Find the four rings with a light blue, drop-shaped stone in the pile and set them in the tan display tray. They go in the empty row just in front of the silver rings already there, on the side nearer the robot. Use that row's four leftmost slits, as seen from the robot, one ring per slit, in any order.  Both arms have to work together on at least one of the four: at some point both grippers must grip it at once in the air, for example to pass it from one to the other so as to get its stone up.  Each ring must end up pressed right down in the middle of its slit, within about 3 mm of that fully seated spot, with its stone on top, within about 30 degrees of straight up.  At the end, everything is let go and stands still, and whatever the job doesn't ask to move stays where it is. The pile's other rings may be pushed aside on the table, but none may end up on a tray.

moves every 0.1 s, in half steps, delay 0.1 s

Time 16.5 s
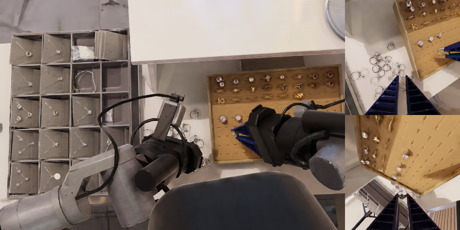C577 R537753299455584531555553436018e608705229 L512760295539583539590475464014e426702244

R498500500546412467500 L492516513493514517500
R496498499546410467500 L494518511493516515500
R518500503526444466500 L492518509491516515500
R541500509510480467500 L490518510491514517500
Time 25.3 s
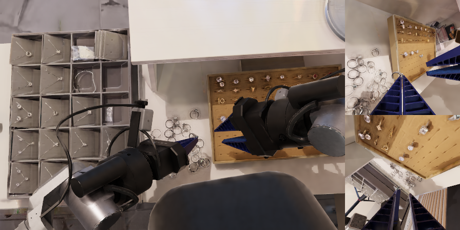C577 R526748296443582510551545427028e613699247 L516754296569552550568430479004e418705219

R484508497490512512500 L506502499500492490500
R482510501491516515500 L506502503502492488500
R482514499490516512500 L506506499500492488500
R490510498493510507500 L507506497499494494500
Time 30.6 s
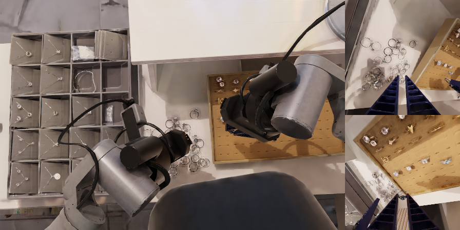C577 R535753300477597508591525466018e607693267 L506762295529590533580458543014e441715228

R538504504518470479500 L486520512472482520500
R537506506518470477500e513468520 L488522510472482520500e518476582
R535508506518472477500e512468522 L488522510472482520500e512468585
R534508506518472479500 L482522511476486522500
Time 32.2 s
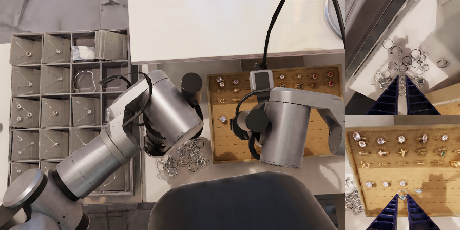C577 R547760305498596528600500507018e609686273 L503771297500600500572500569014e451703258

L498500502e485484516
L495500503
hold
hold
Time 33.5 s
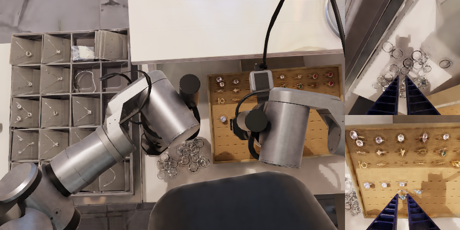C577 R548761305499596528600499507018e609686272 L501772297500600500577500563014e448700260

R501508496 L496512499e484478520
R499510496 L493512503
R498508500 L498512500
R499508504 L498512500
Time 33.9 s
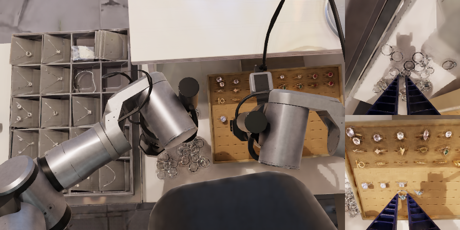C577 R548763305499596528600499507018e609687272 L501775297500600500579500561014e446698262

R500504502 L498508498500500502495
L501504496500500502495e499494506
L500502498500500500495e497492506
L498502500500500500495
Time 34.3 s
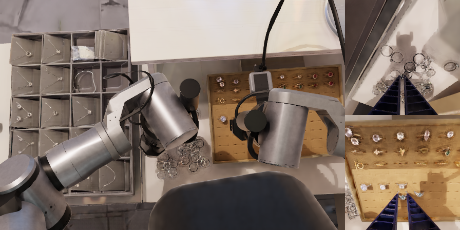C577 R548764305499596527600499507018e609687272 L501775297500600500579500561007e446697262

L498502500500500500495
hold
hold
hold
L498502500500500500507
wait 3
R500504500 L500494500
R500508502 L500488500
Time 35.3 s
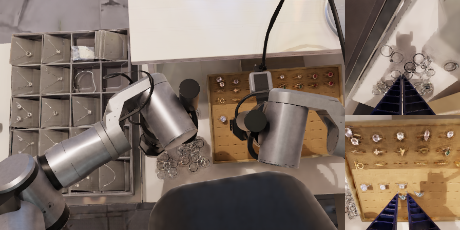C577 R548764305499596527600499507018e609687272 L501775297500600500579500561004e446697263

R502508502 L500484500
R502506502 L502484502
R502506502 L502484502e493482515
R502506502 L504482503e493478517
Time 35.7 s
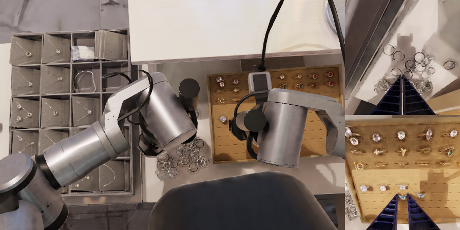C577 R547765305498596527600500507018e609688272 L500773296500600500579500562004e445696263

R504506503 L503484505
R504504501 L504490501
R504504501 L502494500
R504504501 L502496500
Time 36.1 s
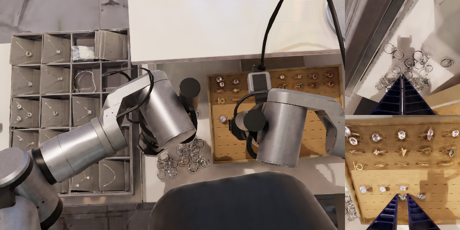C577 R547765305498596527600500507018e609688272 L500772297500600501579500561004e444694265

R504504501 L502496500
R504504501 L502496500
R504504501 L502496500
R504504501 L502496500
R504504501
R504504501
R504504501
R504504501
R504504501
R504504501
R502502500500500500514 L502492500503486492500
R500500498500500500510 L504484501508470487500
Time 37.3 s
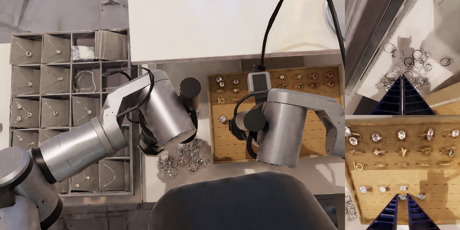C577 R547765305498596527600500507021e609688272 L501770297502600501576498565004e442695264

R501492496500500500506 L506484499509466483500
R507486495 L513482496507468481500
R503474494 L511484498507466481500
R503468494 L513484496508466479500
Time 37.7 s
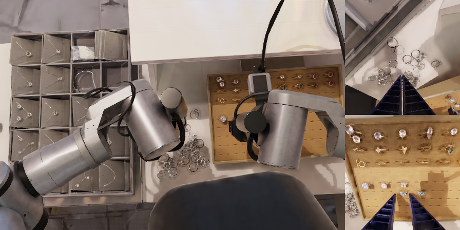C577 R547763304498596527600500507028e609687271 L502767297511599508559487580004e436697259

R499468494496512510500 L513484494506468479500
R495472493492522521500 L513484496504468478500
R493476493492526525500 L515484496502468478500
R490478490491526527500 L515486496502468478500
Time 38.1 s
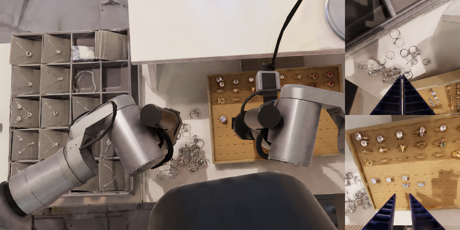C577 R546757302491597524599510497028e613685270 L504763297522596516535477591004e431701251

R486480489491526527500 L515486496502468476500
R486484489490526525500 L515486496500468476500
R482486489490526525500 L509494497486440475500
R482486489491526527500 L505498497470412475500
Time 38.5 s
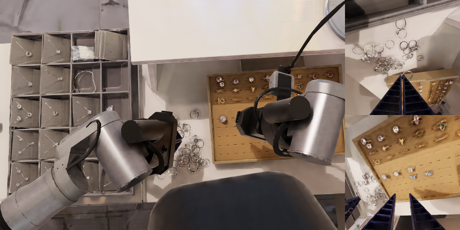C577 R542754299476595520593528477028e619683264 L506760297533592523504474597004e430705242

R482488489491526527500 L503502494464404474500
R482490489490526525500 L502500498464404474500
R480490488490526525500 L509496495478432474500
R480492488489526527500 L515488494492460474500
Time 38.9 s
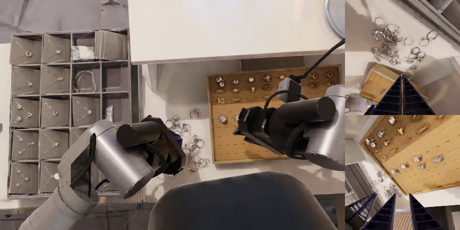C577 R537751297461590519580543458028e623684256 L507760297534591524440502580004e437713232

R480494488489524527500 L517488495496470475500
R479494490490526525500 L518486499496470475500
R477496492490526525500 L519488497496470473500
R473498491489526527500 L516488499496470473500e501506456
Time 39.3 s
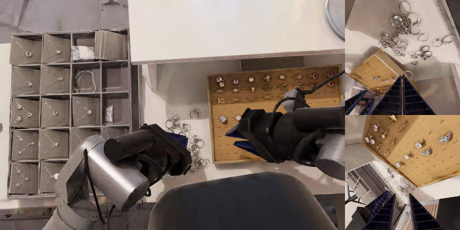C577 R532749295448583521561553441028e625686247 L510757296544585530424517563004e440716222

R475500492489526527500e493528444 L517490497495472473500e499502459
R477504494489526527500 L519490497495474473500
R478506498489526527500 L519492497491474470500
R478510498488526524500 L518492499491474470500
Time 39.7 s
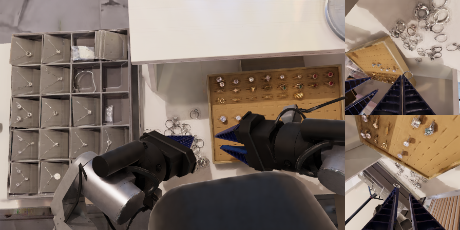C577 R526749294437573526537558428028e623691236 L514755296553576537418535546004e442717213

R479514503490526523500 L516498501491474472500
R483514505492522521500 L516502501490478474500e498498477
R490514500491516515500 L512504502493484481500e486496489
R494514501495508507500 L504506499497494493500
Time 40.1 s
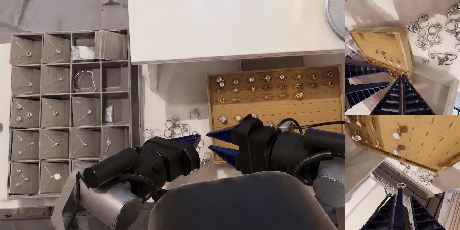C577 R521751294430563533513557419028e620695228 L517754297561567543421554529004e444717207

R493512503 L505504497
R493512503 L501504496
R491510505 L501504496e480496509
R493510505 L501504496e478496510
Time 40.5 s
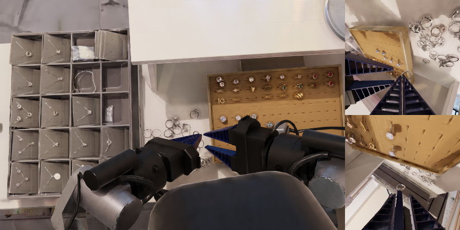C577 R519753295430563534511557418028e618697227 L517754296561567542421555527004e443717207

R495508503
R498506502
R500504500
hold
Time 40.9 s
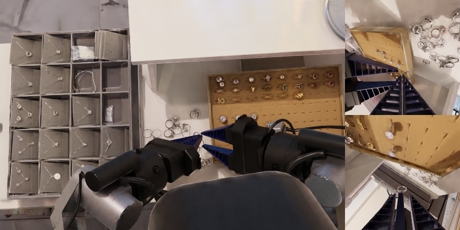C577 R518753295430562534511557419028e617698228 L518754297561567542421555528004e441716208

R500504498
R500504498
hold
hold
